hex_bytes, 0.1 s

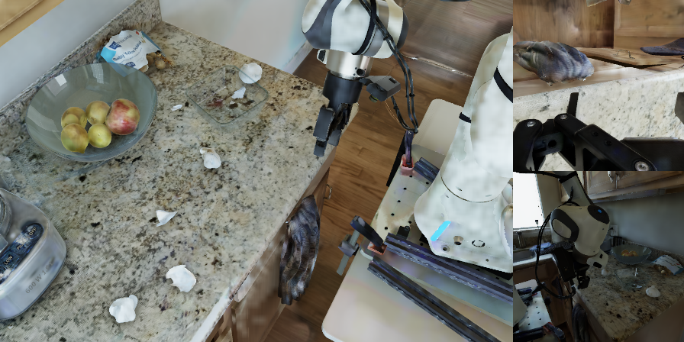R 146 847 681, -18 86 -48, -45 -51 -74, 88. Camera 946, 0 80 60, 100 0 0

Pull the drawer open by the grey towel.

8237B98E885D7EC7FD000
